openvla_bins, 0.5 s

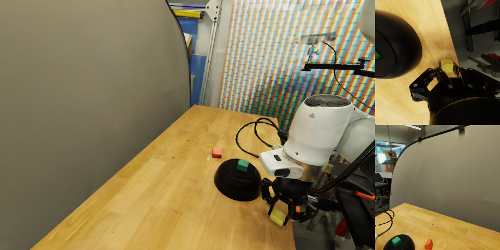R 260 258 482, -3 89 45, 69 35 -63, 34. Camera 463, 3 -89 -45

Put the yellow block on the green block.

127 100 118 128 128 128 1
